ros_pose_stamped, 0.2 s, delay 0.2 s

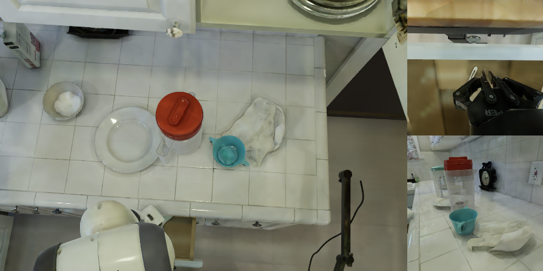R 237 80 66, -11 3 -99, 3 100 3, 16. Camera 229 -123 1378, 27 0 -96, 2 -100 0
pose: {position: {x: 0.2369, y: 0.0796, z: 0.0658}, orientation: {x: -0.013, y: -0.998, z: -0.015, w: 0.056}}
gripper: {position: 0.0159}

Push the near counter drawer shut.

pose: {position: {x: 0.2338, y: 0.0839, z: 0.1325}, orientation: {x: -0.023, y: -0.991, z: 0.045, w: 0.127}}
gripper: {position: 0.0003}
